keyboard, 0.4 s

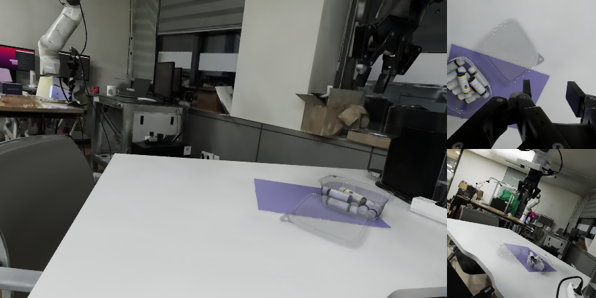R 277 -46 555, -16 98 6, -95 -14 -28, 45. Camera 278, 2 20 98, 99 -12 0

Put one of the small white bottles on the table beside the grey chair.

> d29 f34 w35 k1 q2 l2 x1
